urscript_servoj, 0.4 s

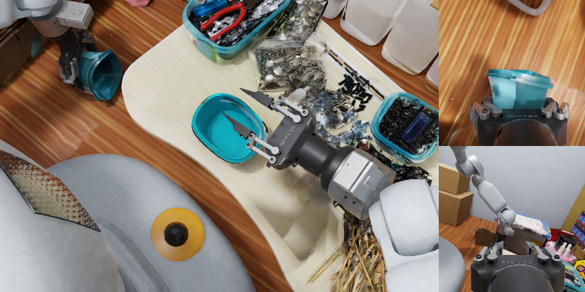R joints -3 36 -63 99 42 24 -39, 366 41 208, -11 95 -28, 93 20 31, 42. L joints 67 -41 -10 -64 10 15 54, 297 465 -206, 4 -18 -98, -83 -55 6, 88. Camera 126 -188 930, 23 26 -94, 75 -67 0
servoj([-0.0578, 0.6282, -1.1024, 1.7262, 0.7281, 0.4150, -0.6788]) # right
rq_move(151) # right
servoj([1.1732, -0.7177, -0.1678, -1.1166, 0.1737, 0.2583, 0.9384]) # left
rq_move(34) # left

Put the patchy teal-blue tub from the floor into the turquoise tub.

servoj([-0.1838, 0.6383, -1.0192, 1.7041, 0.6060, 0.6683, -0.7118]) # right
rq_move(148) # right
servoj([1.3829, -0.5177, -0.3567, -1.4868, 0.0232, 0.3965, 1.0119]) # left
rq_move(136) # left
